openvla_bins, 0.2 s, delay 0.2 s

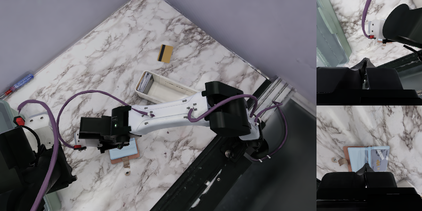R -140 125 707, -35 38 86, -26 -92 29, 0. L -227 153 484, -14 -9 99, 95 -30 11, 0. Camera 752, 0 -31 -95

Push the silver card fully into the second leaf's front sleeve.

128 129 131 128 128 128 0 128 128 128 128 128 128 1
